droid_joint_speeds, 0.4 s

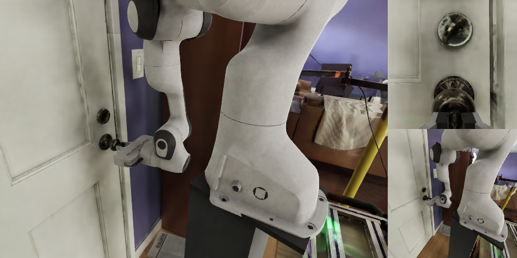R joints -19 83 -5 -100 142 84 -133, 552 -93 -183, 95 32 1, 32 -95 0, 12. Camera -134 344 267, 55 -73 -42, -78 -62 7

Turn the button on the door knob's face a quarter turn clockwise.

[-0.03, 0.00, 0.02, 0.01, -0.03, 0.02, -0.01, 0.84]
